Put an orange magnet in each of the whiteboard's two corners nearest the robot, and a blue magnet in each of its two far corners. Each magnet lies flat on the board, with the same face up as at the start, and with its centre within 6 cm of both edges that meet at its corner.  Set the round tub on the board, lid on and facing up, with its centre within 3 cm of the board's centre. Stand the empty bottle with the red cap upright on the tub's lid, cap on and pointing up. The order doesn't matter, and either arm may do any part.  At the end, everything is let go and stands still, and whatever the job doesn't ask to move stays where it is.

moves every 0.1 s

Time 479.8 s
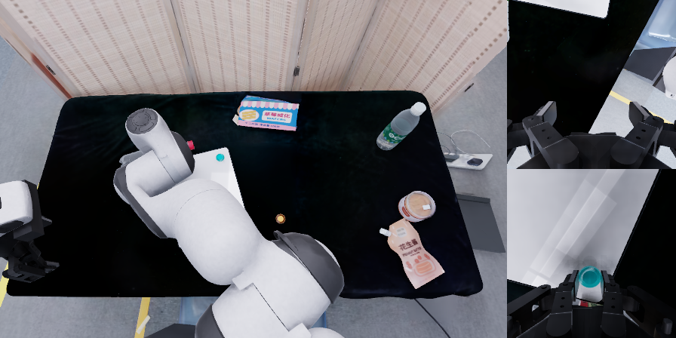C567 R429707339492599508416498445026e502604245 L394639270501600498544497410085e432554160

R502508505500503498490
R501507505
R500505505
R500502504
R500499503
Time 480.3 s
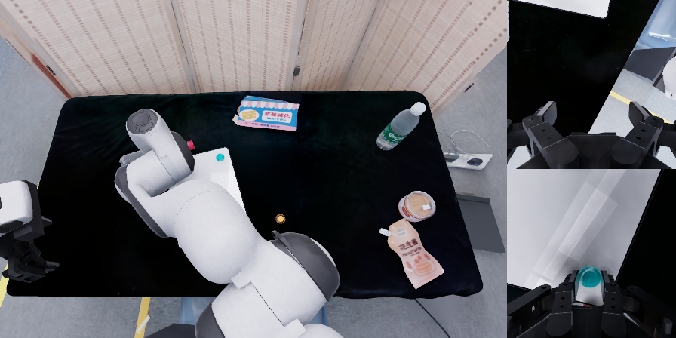C567 R430710340494600507415499447026e501606245 L394639270501600498544497410085e432554160

hold
hold
hold
hold
hold
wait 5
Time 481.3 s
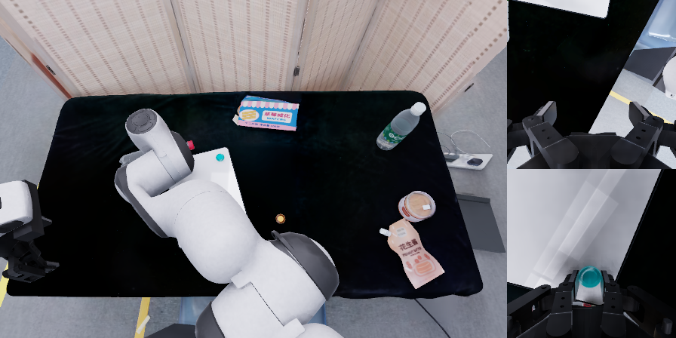C567 R429710340494600508415499447026e501607245 L394639270501600498544497410085e432554160

hold
hold
hold
hold
hold
hold
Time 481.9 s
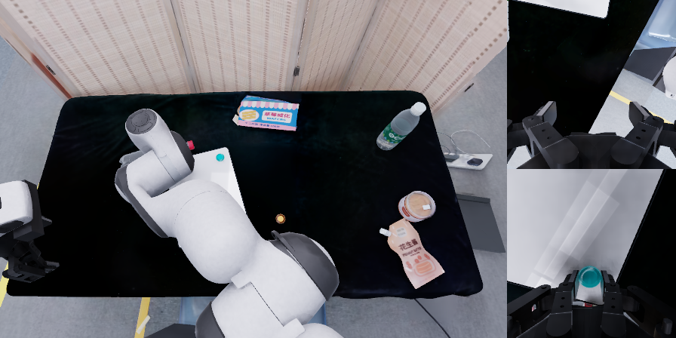C567 R430710340494600508415500447026e501607245 L394639270501600498544497410085e432554160

R500499499499501501530
R500499499499501501530
R500499499499500501530
R500499499499500501521
R500499499499500501508
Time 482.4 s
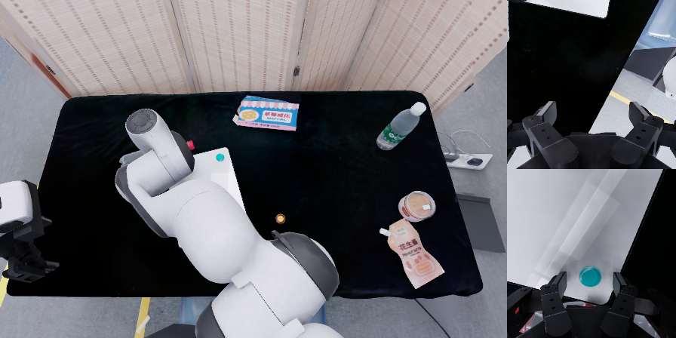C567 R430710340495600508415500447056e501607246 L394639270501600498544497410085e432554160

hold
R499499498
R498499498
R498499498
R498499498
R499499498
hold
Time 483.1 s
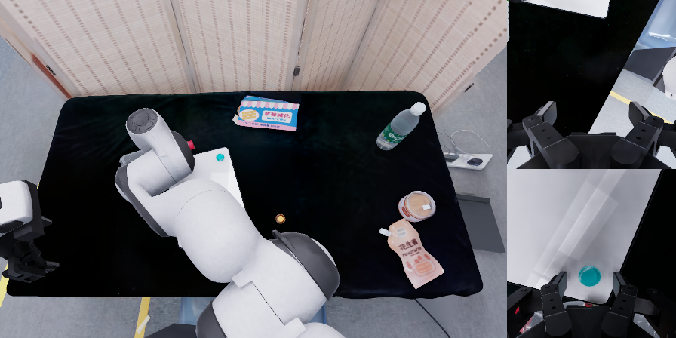C567 R430709340494600508415499447056e502606246 L394639270501600498544497410085e432554160

R506488496
R513476493
R524473486
R534474480
R542482475499499499500
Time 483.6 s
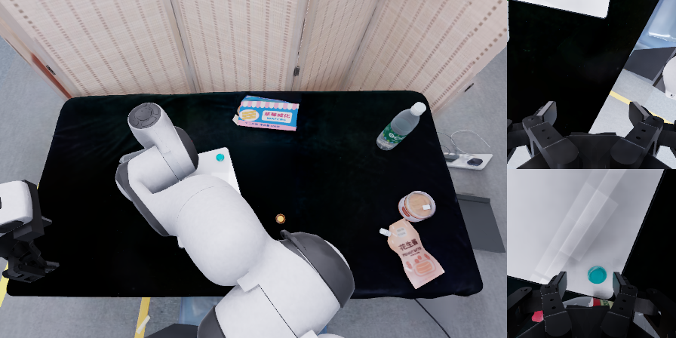C567 R435702339494600507415499448056e504597244 L394639270501600498544497410085e432554160

R547490471
R549496470
R549499471499499499500
R548499472
R547498473499499499500
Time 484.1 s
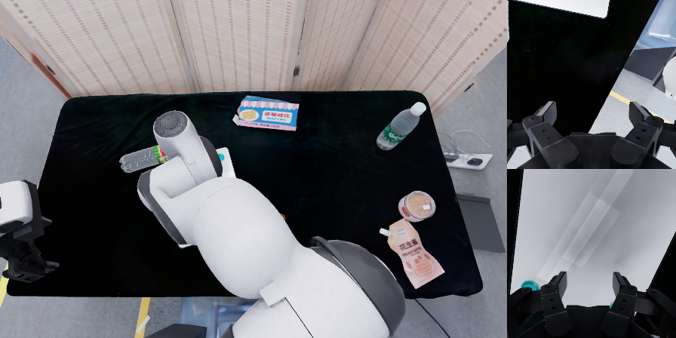C567 R452701329496600505415499448056e511582239 L394639270501600498544497410085e432554160

R546497475
R546497476
R546497477500500500500
R546497477
R546496478500500500500
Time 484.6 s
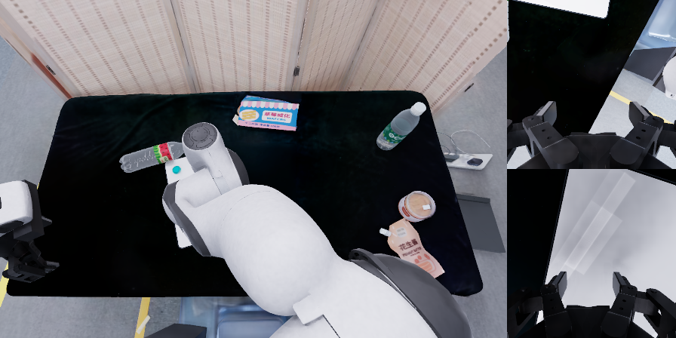C567 R469702321497600502415499448056e519572235 L394639270501600498544497410085e432554160

R546496479
R545495479500500500500
R545495480
R545495481500500500500
R544495481
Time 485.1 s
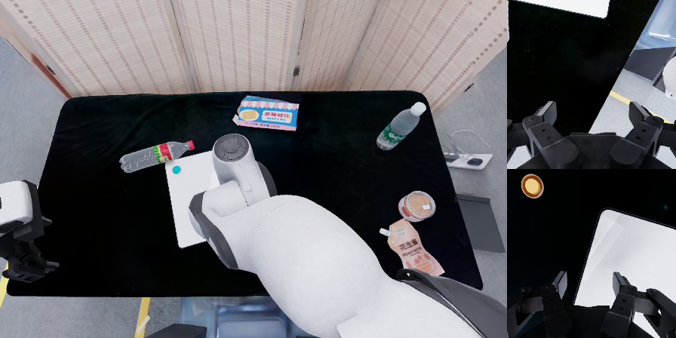C567 R486701312499600500415499448056e525565230 L394639270501600498544497410085e432554160

R544495481501500500500
R544495482
R544496482501500500500
R544497482
R543500483501500500500
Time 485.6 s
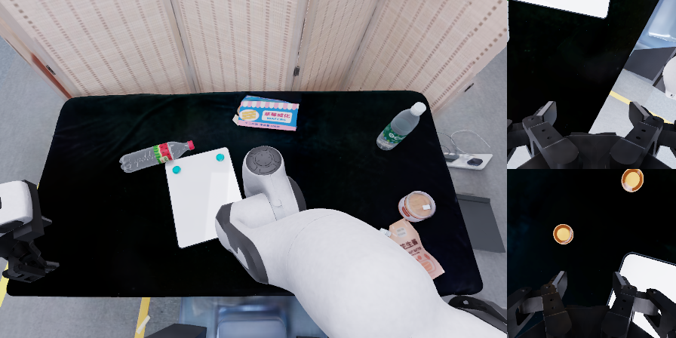C567 R502702304500600498415499448056e532559226 L394639270501600498544497410085e432554160

R539503486
R529503491
R522506496
R517508499
R514510502
